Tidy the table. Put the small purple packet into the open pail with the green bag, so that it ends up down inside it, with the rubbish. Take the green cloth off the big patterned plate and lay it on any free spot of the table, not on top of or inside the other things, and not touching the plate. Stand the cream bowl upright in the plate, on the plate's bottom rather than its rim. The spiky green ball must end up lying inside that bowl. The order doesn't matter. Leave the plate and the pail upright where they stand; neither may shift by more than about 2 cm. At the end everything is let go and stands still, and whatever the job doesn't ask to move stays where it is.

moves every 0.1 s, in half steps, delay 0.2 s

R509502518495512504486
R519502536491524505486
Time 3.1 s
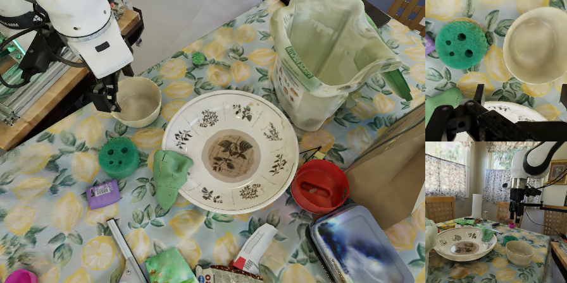C563 R450633348501600506520494598088e381497410

R528506554486534509472
R532510565483540511483
R529514568481542511471
R527518569479544512479
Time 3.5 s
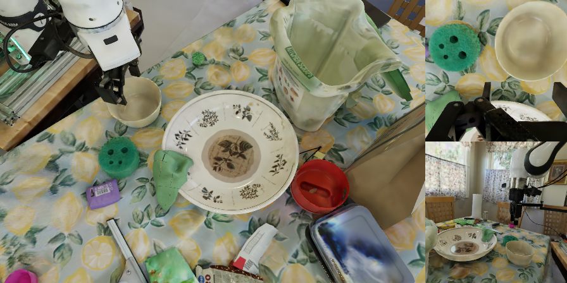C563 R454633353498600502534499594065e382497411

R526520565478546510489
R527524562478546510500
R526530561480546509500
R526536559481546511500
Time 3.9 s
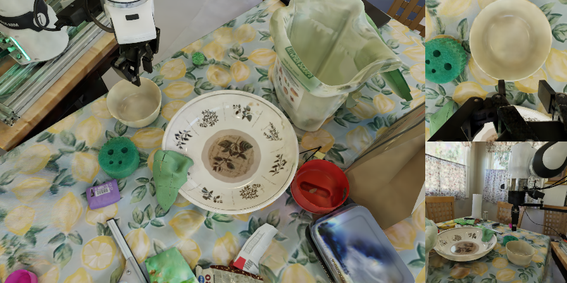C563 R459635364491599494553510584044e385497413

R524546553481548511500
R524548547483546513500
R518540532487534511500
R510538516489528510500
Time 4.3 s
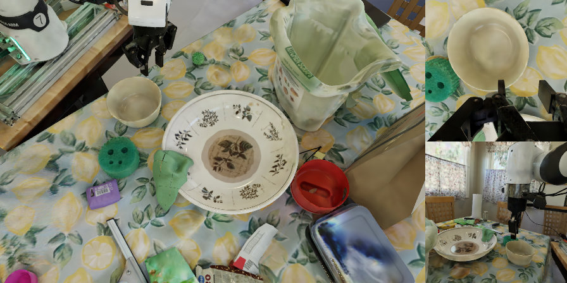C563 R463640372485598488568519570044e389498412

R502536506491524510500
R496534501491522510500
R496532499493520509500
R496524501494516507500
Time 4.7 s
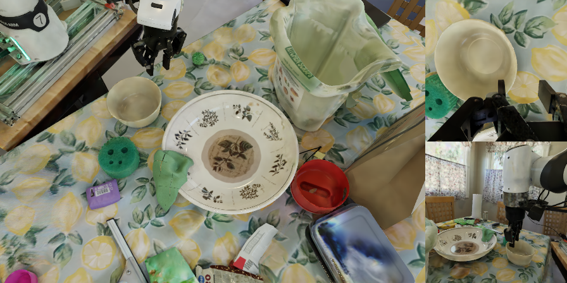C563 R464646375480597486577525559044e396500408

R497518499496510506500
R495516498496506506500
R493516494495502504500
R493516494
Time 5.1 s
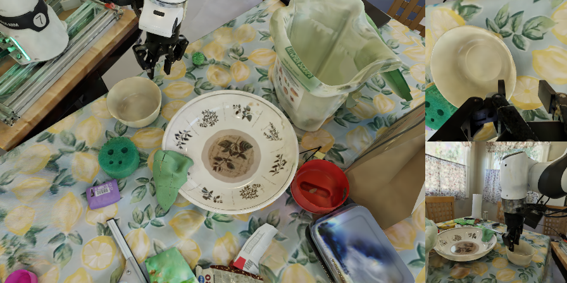C563 R464651376477596486581527552044e400501405

R493514494
R495510493
R500506494
R502502493
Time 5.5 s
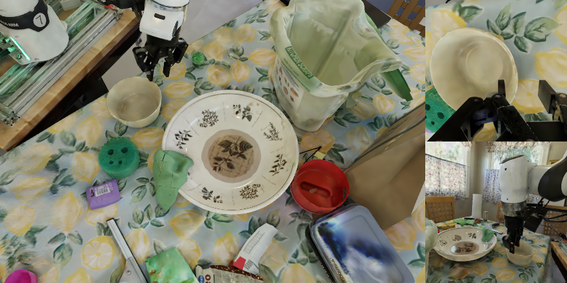C563 R463653376475596485580529552044e401502404

R502502493
R500502494
R500502494
hold
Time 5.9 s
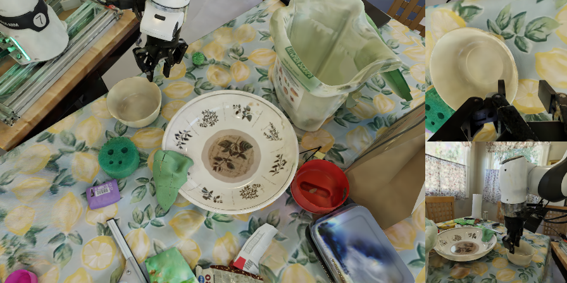C563 R463653375475596485580529552044e402502403

hold
hold
hold
hold
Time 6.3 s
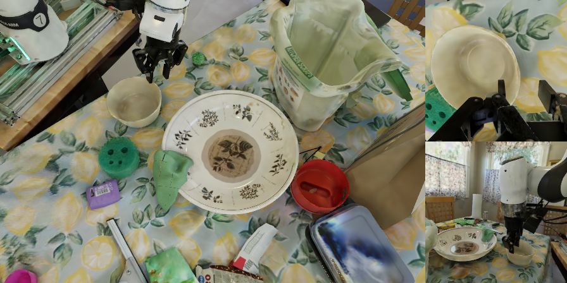C563 R463653375475596484581529552044e402502403

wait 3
R496518495
R493534492
R490542491
R489546493
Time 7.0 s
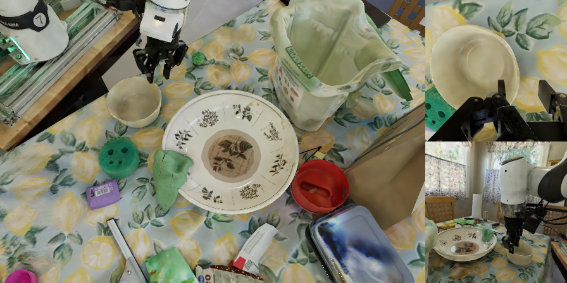C563 R463654375476596484580529552044e402503403

R490542495
R492534496
R495526498
R497520497
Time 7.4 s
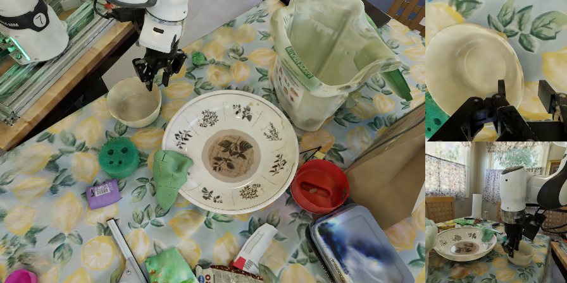C563 R461660373475596484580529552044e406505399

R497518497
R497518497
R497516499
R499512498
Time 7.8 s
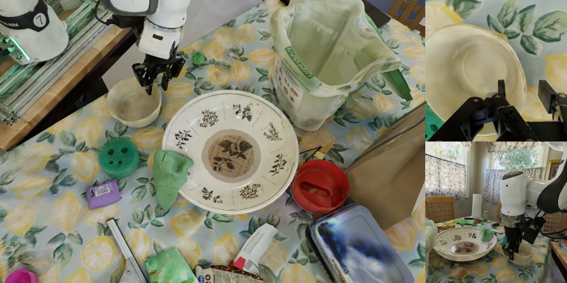C563 R460663373475596484580529552044e408506397

R500508500
R502504499500500500494
R502502499500500500494
R502500499500500500460
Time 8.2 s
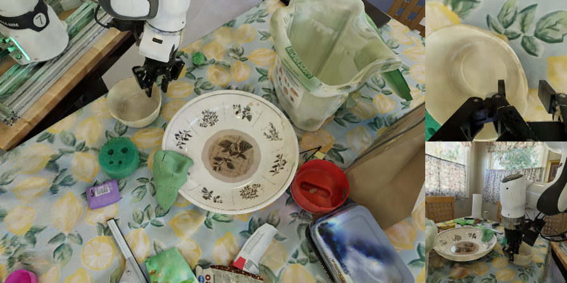C563 R460665372475596484580529552043e409507396

R500500500500500500462
R500500500500500500465
R500500500500500500475
R500500500500500500485
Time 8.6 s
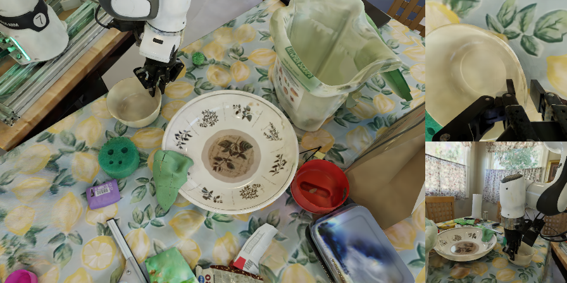C563 R460665372475596484580529552016e409507396

R500500500500500500494
R498500501500500500495
R498500501500500500495
R498500501500500500495
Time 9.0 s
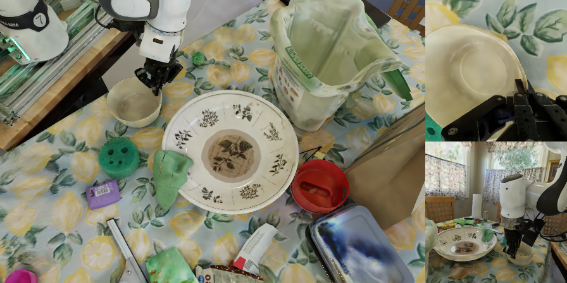C563 R460665372475596484580529552005e409507396

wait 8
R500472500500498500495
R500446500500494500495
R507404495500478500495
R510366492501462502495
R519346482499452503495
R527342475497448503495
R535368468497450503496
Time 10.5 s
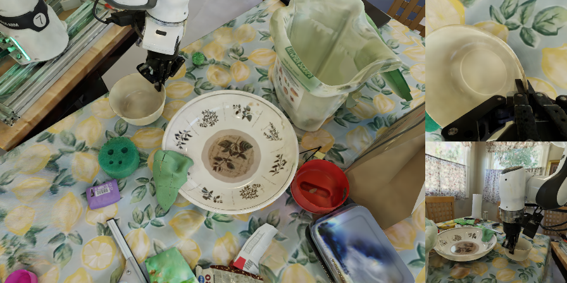C563 R464657371478596483575528560005e404504400

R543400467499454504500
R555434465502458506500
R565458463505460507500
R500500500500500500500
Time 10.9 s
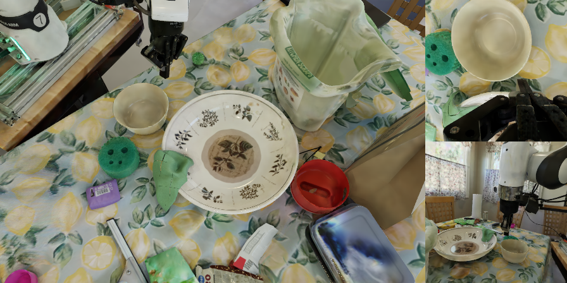C563 R472637365486595474556530577000e394499409

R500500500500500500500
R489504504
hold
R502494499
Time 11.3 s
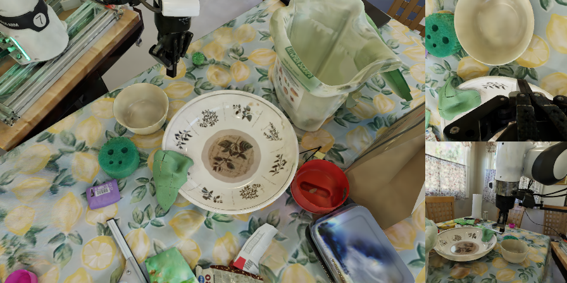C563 R474636364487595473553530579000e394499409

R502494499
R491506512500502500526
R483516523501506502526
R471530538503512501540
R463540550503518503532
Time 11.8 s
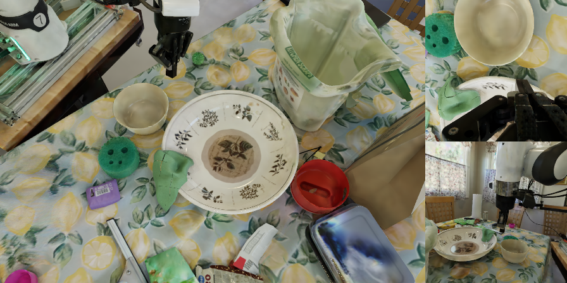C563 R474636364487595473553529579007e395499409

R461548550503520503523
R467548548503518503513
R474544539503516501505
R482542526503512501500
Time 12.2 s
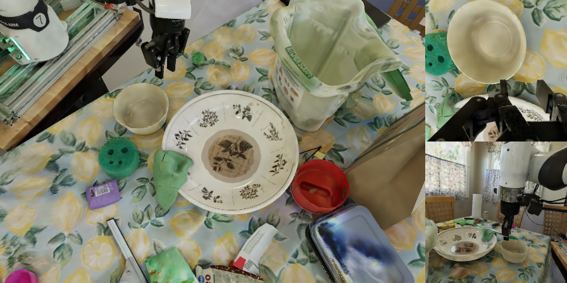C563 R469642371483595475559530575045e395500409

R487538516503510501500
R490534508503508501500
R493532505503508501500
R494526502502506499500
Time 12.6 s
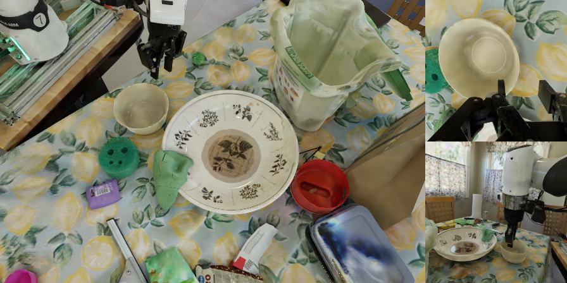C563 R466647374481596477562530573044e397500407

R495524498
R494524496
R493524494
R493522494
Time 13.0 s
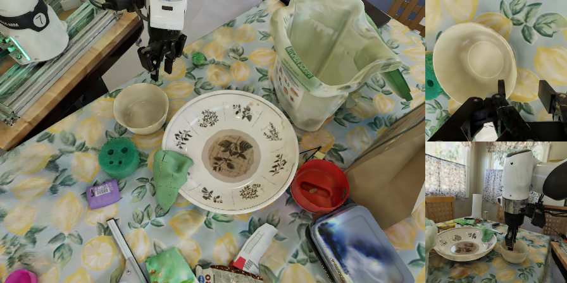C563 R466650374481596478563529572044e399501406

R493518494
R496514495
R497510497
R497508497
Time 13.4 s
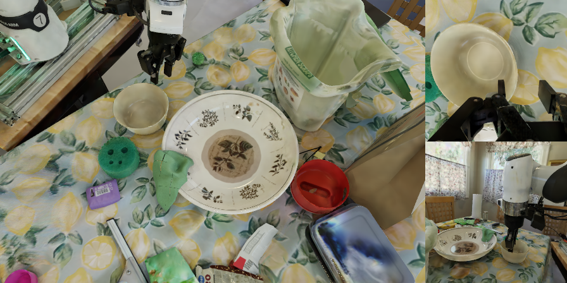C563 R465652374481596478563529572044e400502405

R497506497
R497506497
R497506497
R497504499
hold
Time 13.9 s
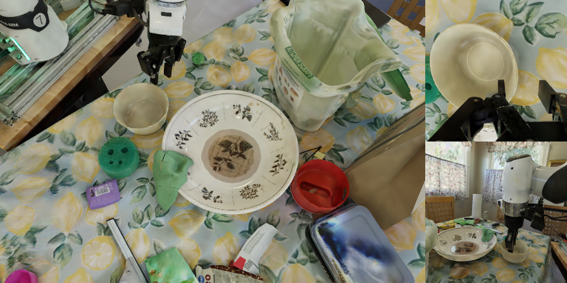C563 R465652373481596478564529572044e401502404

hold
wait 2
R495518493
R492534490
R490542489
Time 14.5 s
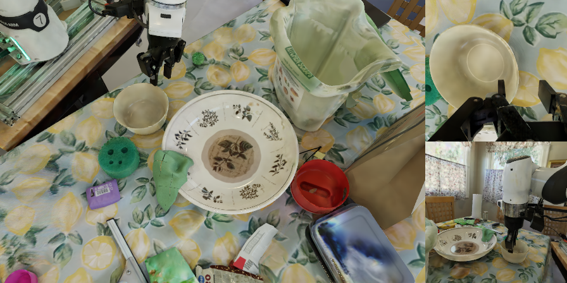C563 R465653373481596478564529571044e402502403

R490544491
R493540492
R497532492
R499526492
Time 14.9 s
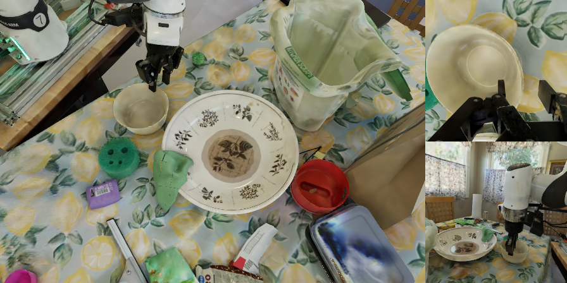C563 R463658372481596478564529571044e404504401

R502520493
R504518492
R505518492
R505516492
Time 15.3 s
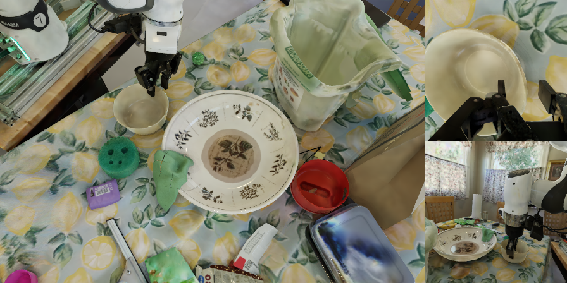C563 R462662371481596479564529571044e407505398

R506512493
R508508493
R509504495498500501494
R509502495498500501494
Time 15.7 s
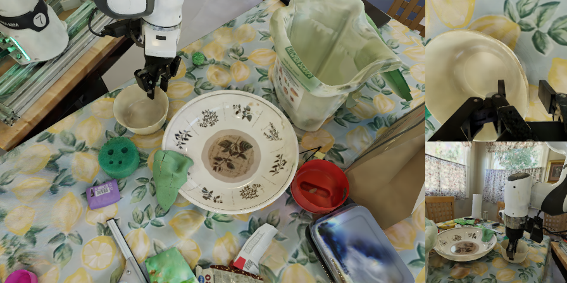C563 R461664371481596479564528571044e408506397

R509502495498500501460
R509502495498500501462
R507502495498500501465
R506502498499500503475
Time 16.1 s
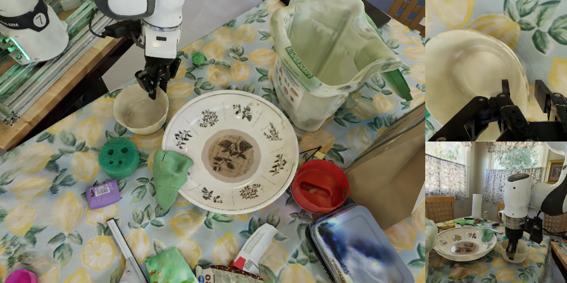C563 R462665370481596479564529571026e408506396

R502500499501500502484
R500498500501500502494
R498498501501500502495
R498498501501500502495
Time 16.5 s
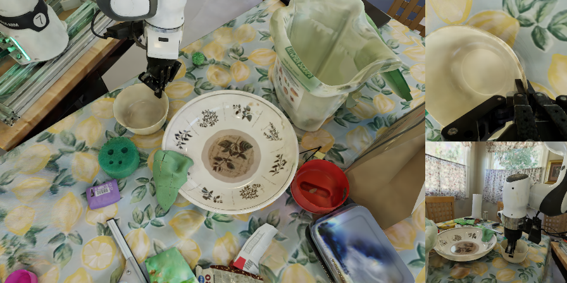C563 R462665370481596478564529571005e409507396

R498498501501500502495
hold
hold
hold
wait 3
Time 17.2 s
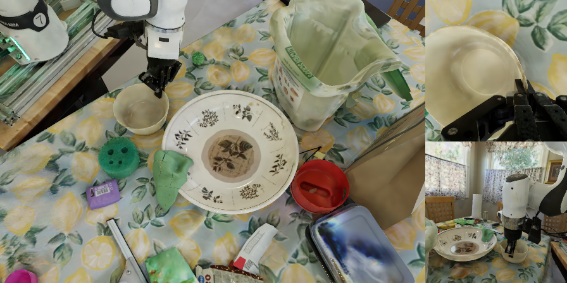C563 R463665370481596479564529571005e409507396

hold
hold
R500470500
R502442499
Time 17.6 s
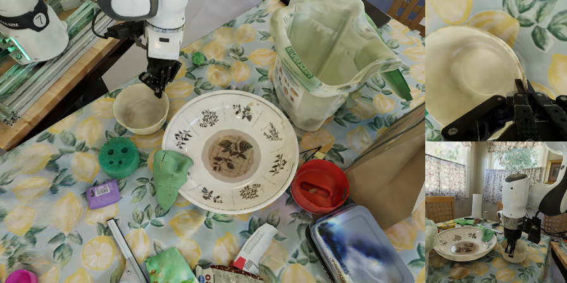C563 R463665370480596479564529571005e409507396

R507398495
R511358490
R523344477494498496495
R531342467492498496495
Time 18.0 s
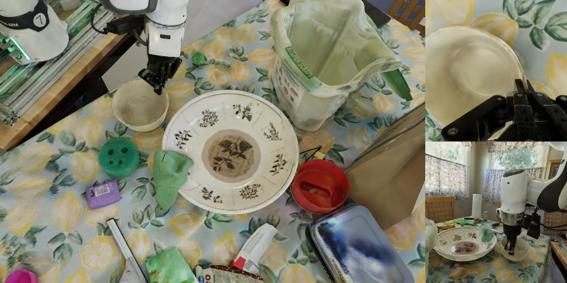C563 R463659371479596481564528572005e405505399

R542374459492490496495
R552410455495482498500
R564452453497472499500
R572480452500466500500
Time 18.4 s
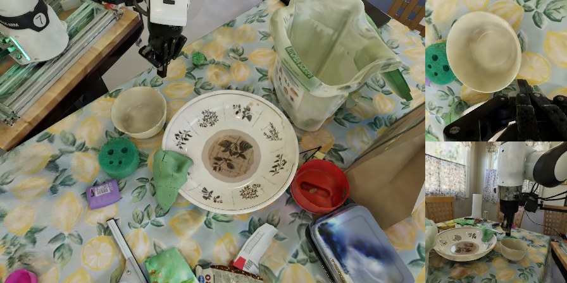C563 R469638366481596478562529573000e395499408

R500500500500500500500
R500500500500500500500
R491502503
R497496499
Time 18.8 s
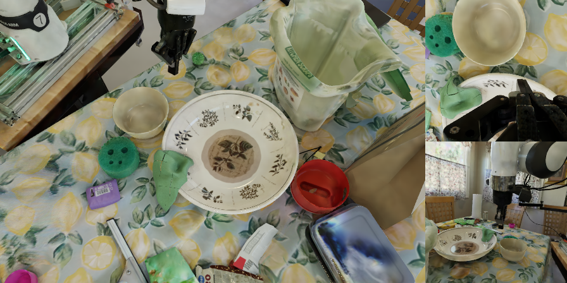C563 R475633364483596477555528579000e395499408

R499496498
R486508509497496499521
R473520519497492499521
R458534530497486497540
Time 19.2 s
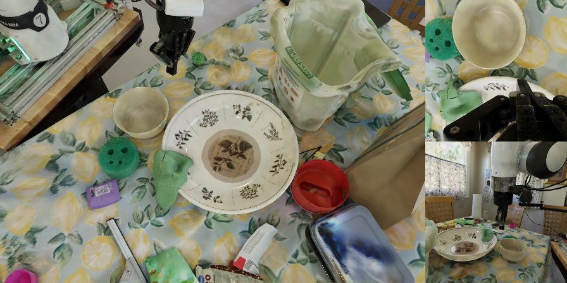C563 R475633364483596477554528579003e395499409

R449542536496482495532
R445546535493478494523
R443546536493478494513
R447546530493478494505
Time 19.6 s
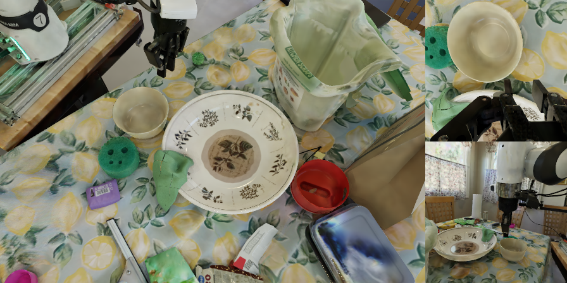C563 R469640369483596477549528583039e394499409

R456542525495482491500
R464536519495486491500
R479522512495492491500
R486520503495494491500
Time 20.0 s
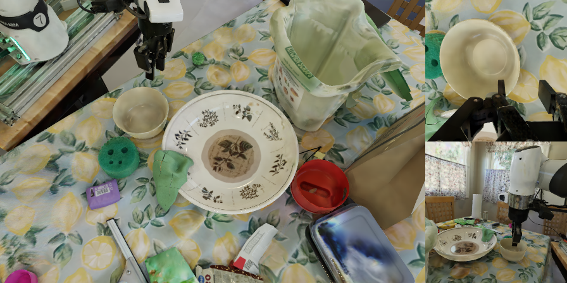C563 R462647374485596475539529587044e393499410

R495520498497496491500
R496522495497496492500
R496524495499498492500
R498526494499500492500
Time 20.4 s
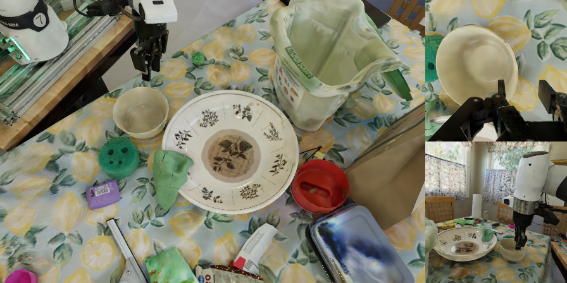C563 R460649374486595473537530588044e393499410

R500528494499500492500
R500530494499500492500
R502528495502502493500
R503522497502502493500
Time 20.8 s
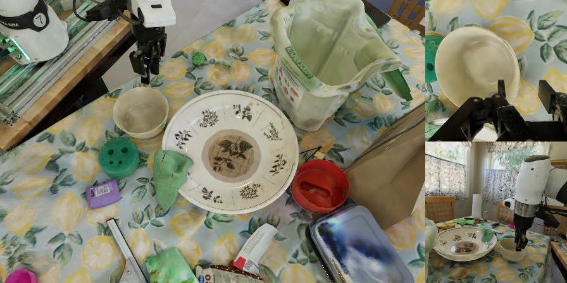C563 R459652374487595471535531588044e395499408

R506514498502502493500
R509510497501502491500
R509506497501502491500
R509506497499502492500
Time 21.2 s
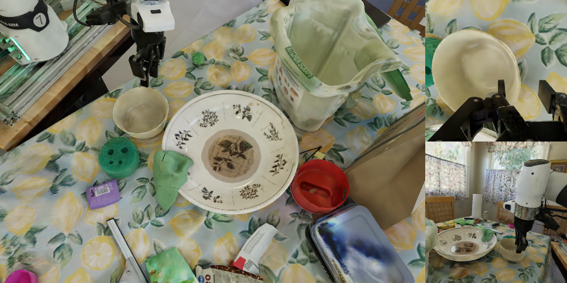C563 R458654374486595472535531588044e396500407

R506506498500502494500
R502506499
R501504502
hold
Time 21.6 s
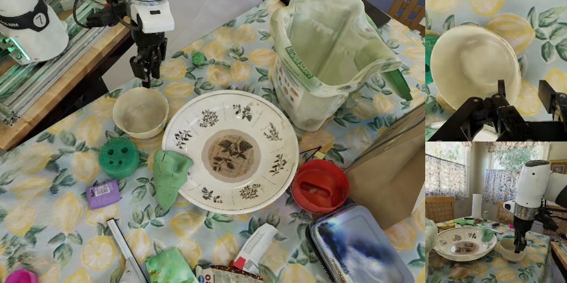C563 R459654373489595472537530588044e397500406

hold
hold
hold
R496518495
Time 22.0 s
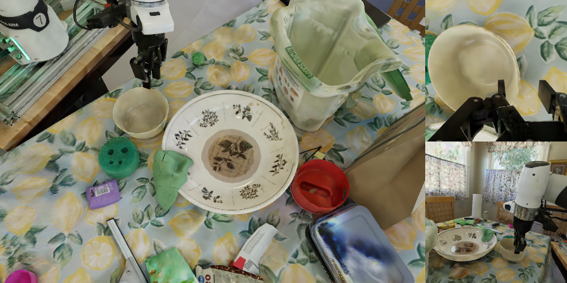C563 R459655373490596473538529588044e397501405

R492536490
R491552486
R492560484
R498554484
R505548485
